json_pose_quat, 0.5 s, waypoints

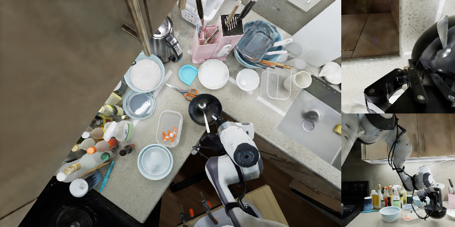R 629 -228 113, 26 -22 -94, 87 47 13, 6. Camera 718 3 861, 5 -3 -100, -44 -90 0
{"arm": {"position": [0.629, -0.228, 0.113], "rotation": [0.171, 0.513, 0.841, -0.025], "gripper": 0.006}}

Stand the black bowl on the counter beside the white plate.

{"arm": {"position": [0.617, -0.221, 0.089], "rotation": [0.193, 0.528, 0.827, -0.018], "gripper": 0.000}}
